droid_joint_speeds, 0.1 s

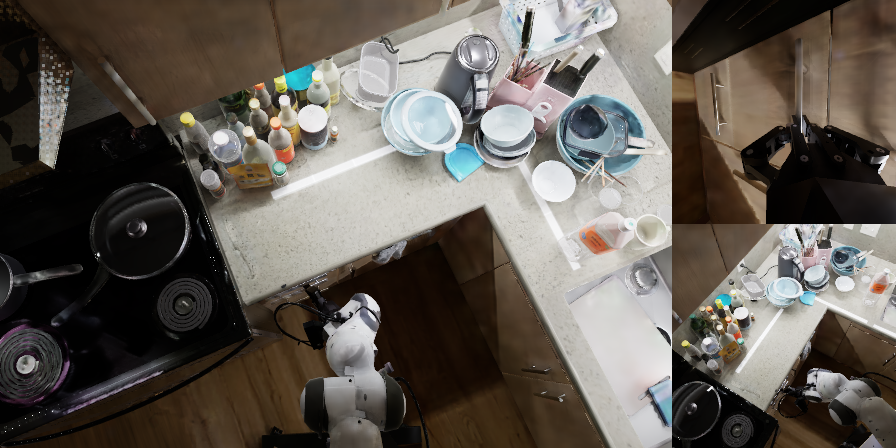R joints -6 87 3 -81 134 131 -73, 629 78 -208, 69 51 -52, 51 17 84, 13. Camera 444 6 1464, 23 -2 -97, -7 -100 1

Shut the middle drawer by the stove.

[0.00, 0.00, 0.00, 0.00, 0.00, 0.00, 0.00, 1.00]
